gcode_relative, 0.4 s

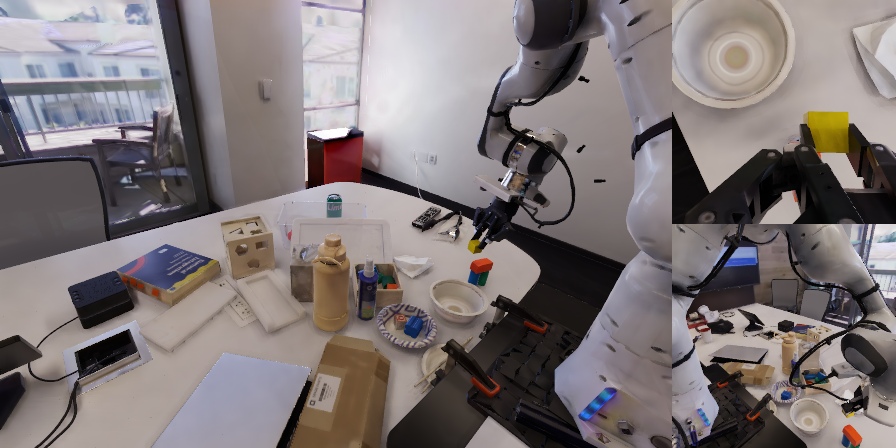R 374 -337 161, 20 37 -91, 91 -41 3, 29. Camera 50 533 655, 65 -60 -47, -67 -74 2

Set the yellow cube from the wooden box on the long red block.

G91 G1 X-8.5 Y-12.3 Z-11.7 A0.3 B0.0 C0.3 S0.1
